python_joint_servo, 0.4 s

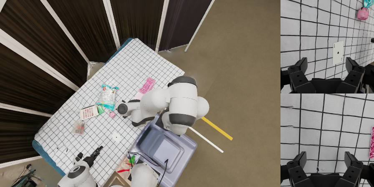R joints 17 0 6 -161 -18 157 -2, 329 -119 53, 0 -13 -99, -6 -99 13, 71. L joints 14 2 6 -151 -45 124 15, 356 260 97, -5 -64 -77, -6 -76 64, 71. Camera 161 -18 1190, 15 -24 -96, -85 -53 0
right.servo_j([0.293, 0.000, 0.105, -2.815, -0.313, 2.746, -0.042])
right.gripper.move(0.071)
left.servo_j([0.252, 0.039, 0.098, -2.638, -0.791, 2.173, 0.267])
left.gripper.move(0.071)

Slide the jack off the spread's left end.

right.servo_j([0.217, -0.025, 0.033, -2.851, -0.398, 2.754, -0.115])
